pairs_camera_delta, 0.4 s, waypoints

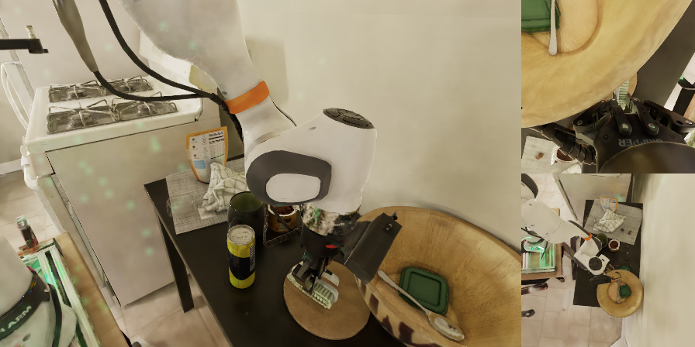R 104 219 513, -3 85 52, -67 37 -65, 25. Camera 522, 2 -84 -54

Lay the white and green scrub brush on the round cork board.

position x=+0 y=+9 z=+15 rotation rx=+1.0 ry=-1.7 rz=-1.7 grip=-25
